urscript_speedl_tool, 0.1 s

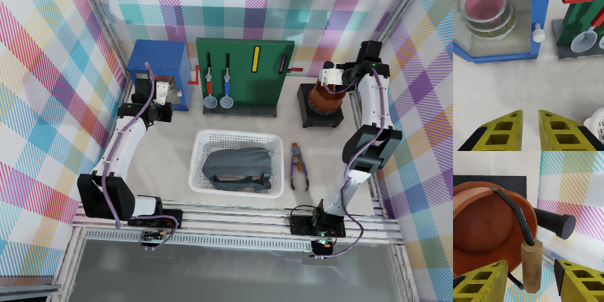R 435 706 682, -2 76 64, -2 -64 76, 44. L -226 732 550, 10 76 64, 99 0 -15, 14. Camera 944, 0 89 46, 100 0 0

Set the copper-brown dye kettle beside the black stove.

speedl(in_tool([0.000, 0.000, 0.000, 0.00, 0.00, 0.00]), a=5) # right
rq_move(147) # right
speedl(in_tool([0.000, 0.000, 0.000, 0.00, 0.00, 0.00]), a=5) # left
rq_move(216) # left
